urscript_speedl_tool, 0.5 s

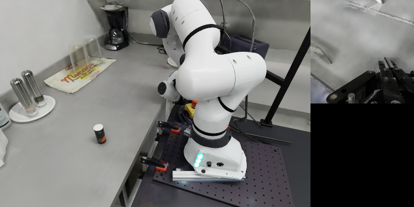R 250 789 1001, 64 64 43, -77 54 34, 0. Camera 682, 0 62 79, 100 0 0

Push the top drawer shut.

speedl(in_tool([0.043, 0.024, 0.003, -0.21, 0.09, -0.12]), a=5)
rq_move(211)
